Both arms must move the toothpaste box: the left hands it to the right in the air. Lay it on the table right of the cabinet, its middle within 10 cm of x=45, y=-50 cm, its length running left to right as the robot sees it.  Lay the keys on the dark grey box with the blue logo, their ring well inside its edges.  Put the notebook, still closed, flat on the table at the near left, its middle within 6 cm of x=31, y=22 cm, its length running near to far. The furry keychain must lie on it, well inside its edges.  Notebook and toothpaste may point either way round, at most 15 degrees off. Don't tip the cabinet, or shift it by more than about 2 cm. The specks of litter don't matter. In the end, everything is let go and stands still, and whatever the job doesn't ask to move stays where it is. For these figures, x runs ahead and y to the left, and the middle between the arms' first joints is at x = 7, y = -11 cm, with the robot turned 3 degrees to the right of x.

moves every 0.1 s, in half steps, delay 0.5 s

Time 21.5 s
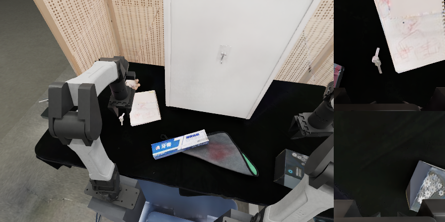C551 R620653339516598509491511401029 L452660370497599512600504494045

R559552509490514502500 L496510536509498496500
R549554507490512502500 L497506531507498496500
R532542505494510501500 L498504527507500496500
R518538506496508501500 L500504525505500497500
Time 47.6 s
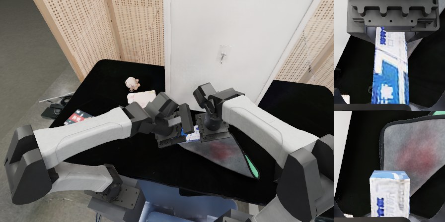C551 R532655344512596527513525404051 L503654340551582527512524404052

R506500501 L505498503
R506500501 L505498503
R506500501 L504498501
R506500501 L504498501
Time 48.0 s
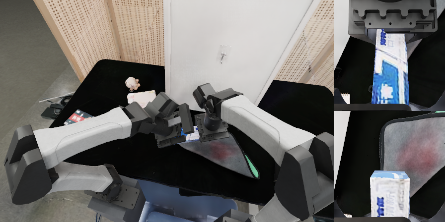C551 R532656344512596526514524404051 L503654340551582527513524404052

R506500501 L502498502
R504500499
hold
hold
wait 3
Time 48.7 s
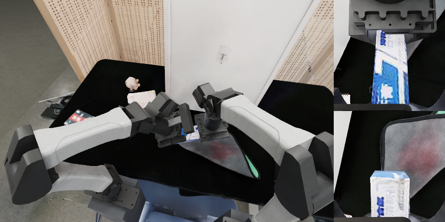C551 R532656345512596526514525404051 L503654340551581527513524404052

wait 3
L500500500500500500523
L500500500500500500523
L500500500500500502522
R490494502502496508490 L493508495
R482488504503496512490 L486518491496500509500
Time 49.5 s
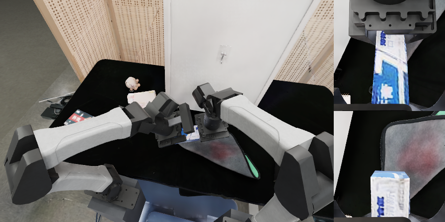C551 R532656345513595527514525404051 L504654340552581527513524404052

R482488504503494512490 L486518491494500510500
R482488504503494512490 L486518491494500510500
R485488506504494509490 L486518491494500510500
R489488505506496507490 L488516492495500507500
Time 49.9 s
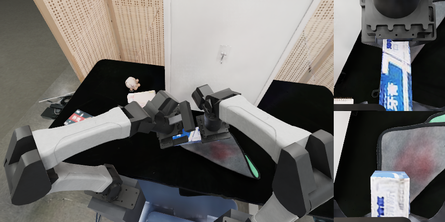C551 R535658344519595524513522403051 L506652342555578529513526404075

R493488506505498505490 L490514494497500505500
R497490503 L493512497
R498494502 L495510497
L495510497
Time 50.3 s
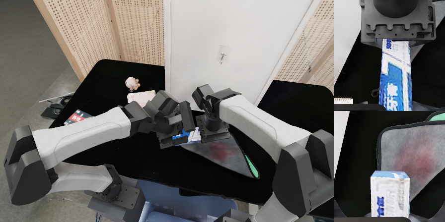C551 R534658344517596524513522403051 L505652341554579529513526404075

L496508499
L498506498
hold
hold
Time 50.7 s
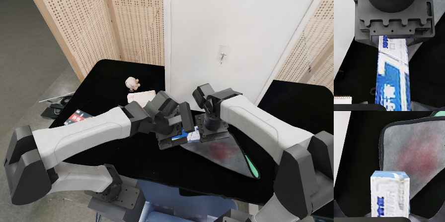C551 R533657344514596526514524404051 L504653341553580528512525404075

hold
hold
hold
hold
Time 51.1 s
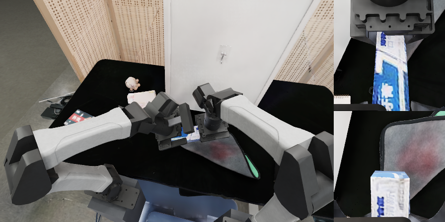C551 R533656345513596526514524404051 L504654340552581527512524404075

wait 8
R521496501 L484482493
R540492505 L468464487
R561488505 L447446481500498500500
R568486503 L433436478498496502500
R569486495 L424444493495482507500
R568486491498494498490 L423460503491472512500
R569486486496494499490 L425488515485462516500
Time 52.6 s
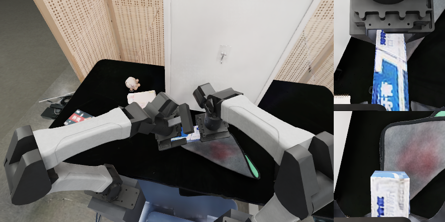C551 R534656345513596526513524404051 L503654340552581527512525404075

R572486483496494499490 L429504522483454516500
R575486477494494499490 L437514529481448517500
R578486472492494500490 L442514534483446514500
R577486470492494500490 L447508537484446510487
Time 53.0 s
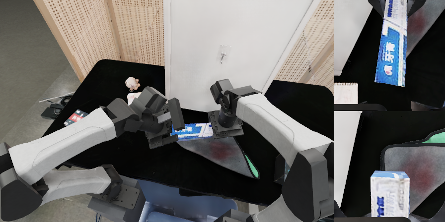C551 R546654346515595526510525404051 L495645339551580532518526405075

R575488470492494500490 L449504538485444507487
R573486471492492502490 L452504540485444506494
R574484473492492502490 L454504539485444506500
R575482477494494501490 L452506540482444504494
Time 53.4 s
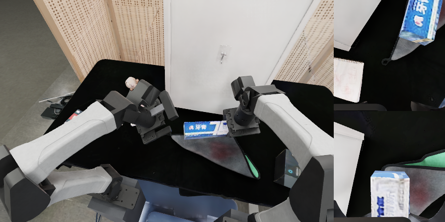C551 R559650346516595527508526404051 L485647343536587535536521409075

R574478483496494501490 L454506539484444504500
R575480489496494501490 L454506539484446502500
R576484491494494501490 L455506537484446500500
R576498493492496502490 L455506537483444498493
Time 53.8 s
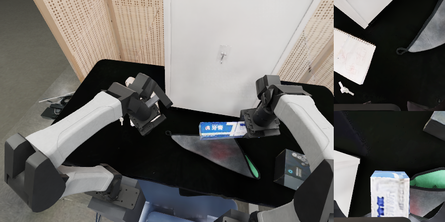C551 R574648342517596524505524403051 L477650350521591535559517421060

R577510495488498503490 L457504537483444498493
R577520497486500503490 L459506536483444496495
R578522501486502503490 L459506536485446495500
R579526504488504503490 L459508536484444493500
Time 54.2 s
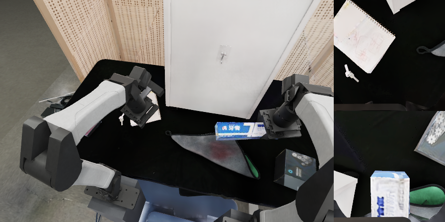C551 R586646339518596523503523403051 L470653356510594532576513436057

R577530507488506501490 L461508534484444491500
R576536509488506501490 L459514538484446491494
R577542513486508501490 L458520540485448489494
R579546515485510499490 L462528540488458491500
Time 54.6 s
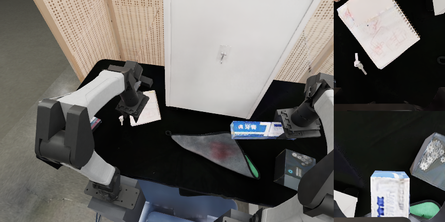C551 R601645339519596521500521402051 L463656362502597524590508458048

R582550516485514499490 L465534537491468490500
R577552513485514497490 L477530532496482493500
R577552513485514497490 L481526533503490493500
R571556513487514499490 L489516533505496495500
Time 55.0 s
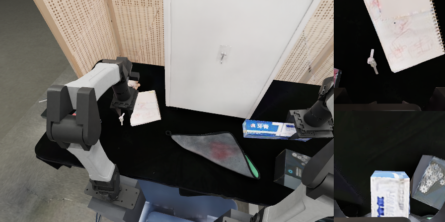C551 R615649340520597515493517402051 L455659369497599516599505487040

R568560511487514499490 L491512531507498494500
R557566507487514499490 L495506524505498495500
R551566507489512498490 L498500519503500495500
R534550506492510500490 L499498515
